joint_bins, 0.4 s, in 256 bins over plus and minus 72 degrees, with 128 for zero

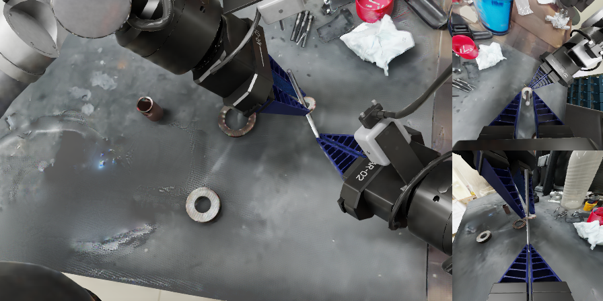R joints -31 -85 68 -120 -56 -15 -81, 347 -132 43, 54 77 -35, 78 -61 -15, 5. L joints -72 27 -42 -78 89 78 103, 377 -109 105, -14 -64 -75, -90 -23 36, 25. Camera 142 -181 717, 27 24 -93, 6 -97 -23

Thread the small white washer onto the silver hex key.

128 128 128 128 128 128 128 0 133 126 124 125 123 123 128 108
